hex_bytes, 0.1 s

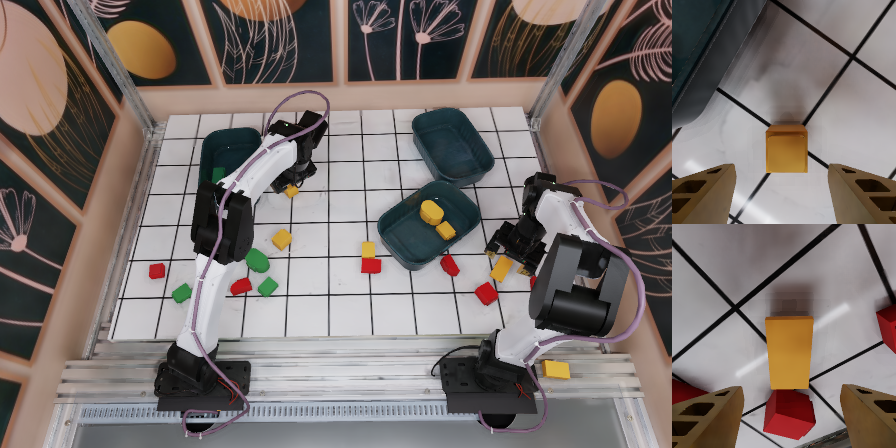R 372 891 404, -3 100 -7, 81 -1 -58, 56. L -144 884 640, -25 92 30, 81 3 58, 53. Camera 956, -2 87 50, 100 2 0

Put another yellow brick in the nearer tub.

8127FD87E8198428046497FB80A86A7E381B7E66F1
